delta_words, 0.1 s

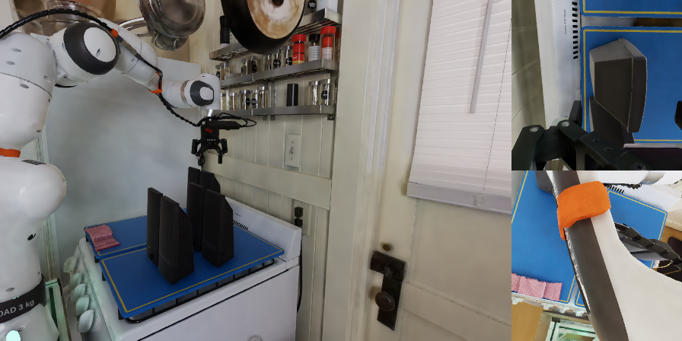R -180 166 1056, 0 100 0, -77 0 -63, 87. Camera 444, 0 17 99, 100 -3 0

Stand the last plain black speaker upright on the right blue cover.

R right 1 down 24 away 2 ccw 1 close 1
